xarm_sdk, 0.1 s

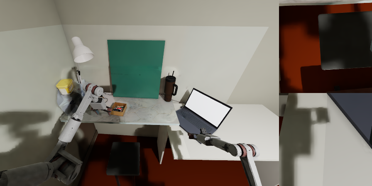R 581 -387 107, 73 2 -68, 1 -100 -2, 78. L 706 244 177, 33 -3 -94, -9 -100 0, 78. Base. Camera 110 -2 774, 82 -2 -57, -2 -100 0
right.set_servo_cartesian([581.0, -387.3, 106.9, -178.2, -46.9, -0.6])
right.set_gripper_position(847)
left.set_servo_cartesian([706.5, 244.5, 177.2, -179.7, -19.6, -5.2])
left.set_gripper_position(847)
base.move(0.0, 0.0, 0.0)

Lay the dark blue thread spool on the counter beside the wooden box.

right.set_servo_cartesian([581.2, -387.0, 107.1, -178.1, -47.0, -0.6])
left.set_servo_cartesian([706.4, 244.6, 177.1, -179.7, -19.6, -5.1])
base.move(9.1, -4.3, 0.0)
